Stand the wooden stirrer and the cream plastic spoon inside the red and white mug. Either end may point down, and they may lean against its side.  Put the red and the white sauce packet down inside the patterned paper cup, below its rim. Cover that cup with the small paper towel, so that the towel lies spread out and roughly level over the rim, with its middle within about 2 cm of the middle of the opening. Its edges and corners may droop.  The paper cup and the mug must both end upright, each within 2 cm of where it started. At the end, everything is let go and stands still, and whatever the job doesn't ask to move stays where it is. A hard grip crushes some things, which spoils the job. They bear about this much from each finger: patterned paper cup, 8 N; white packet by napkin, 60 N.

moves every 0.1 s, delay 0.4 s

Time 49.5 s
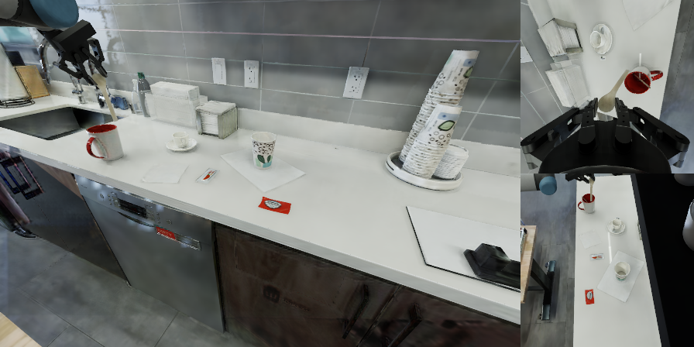C532 R371530426500583555453549426034

R491503494502499502490
R486504491503498504490
R485504491503498504490
R486508490503498505490
R487512490503498505490
R488515490504498505490
R490516491504498505490
R494518492504498505490
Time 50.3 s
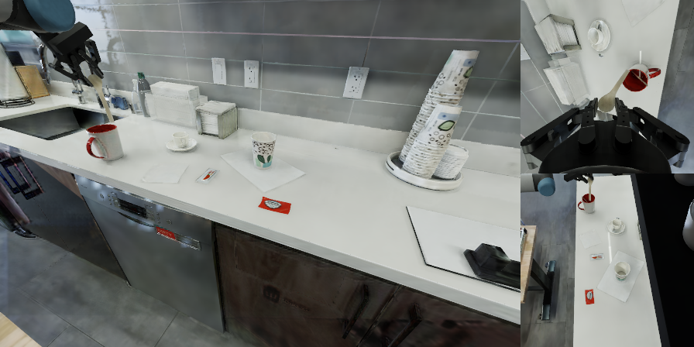C532 R368531424497582557453549427034

R497519493504498505490
R500521494503498505490
R501522494503498505490
R502523494503498505490
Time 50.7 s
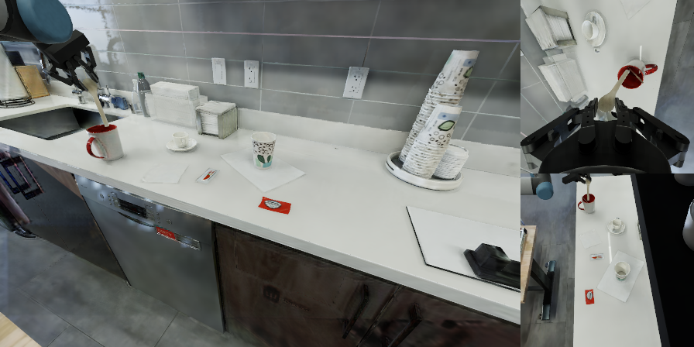C532 R365534422492580559452549427034

R503524494504498505490
R503521495503499504490
R503521497503499503490
R503521498
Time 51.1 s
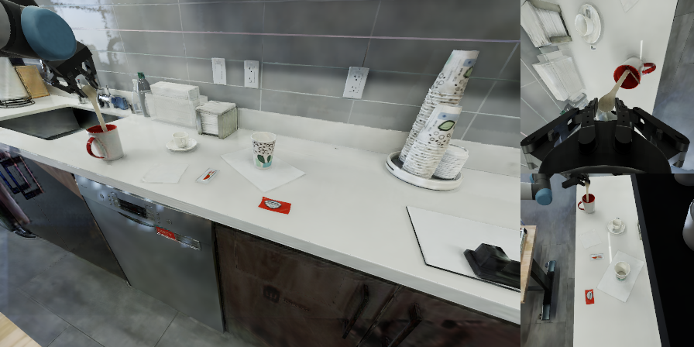C532 R364539420488578561452549428034

R502523499
R502525500
R502527500
R502528500
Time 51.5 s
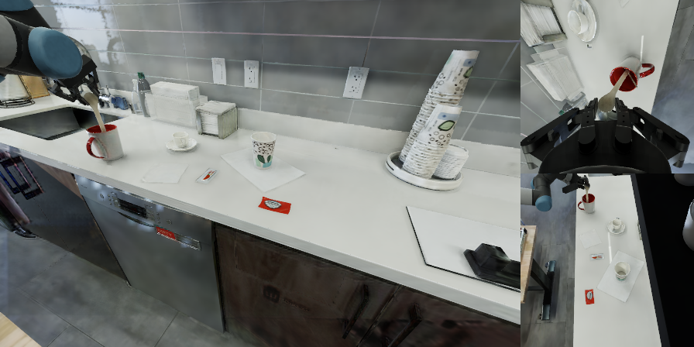C532 R364544419485576563451550428034

R503529500
R503529500
R503528500
R502528501
